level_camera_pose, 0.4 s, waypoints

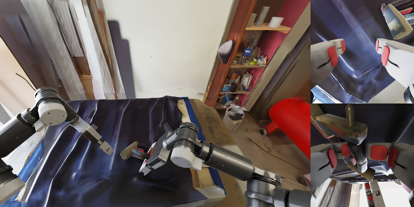R -45 730 350, -37 91 18, -42 1 -91, 0. L -284 671 404, 13 98 17, 79 0 -61, 106. Base. Camera 986, 0 66 75, 100 -1 0
R489683337463591518458501409000 L429668351513598517579500439106 B500500500

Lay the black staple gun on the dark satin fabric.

R488683337462591518458501409000 L429668351514598517579499439106 B500500498
